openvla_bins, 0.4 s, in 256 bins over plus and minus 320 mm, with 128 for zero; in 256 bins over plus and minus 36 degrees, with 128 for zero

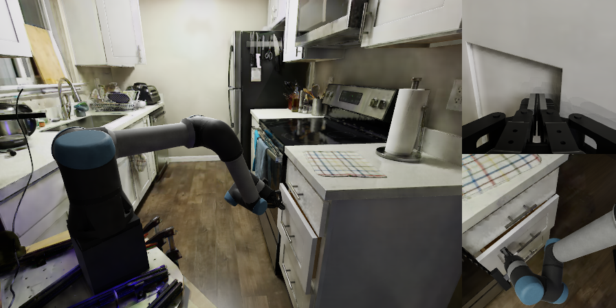R 269 279 1190, 76 63 13, 64 -73 -22, 1. Camera 373, -1 -94 -34

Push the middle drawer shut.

134 128 129 128 129 126 0
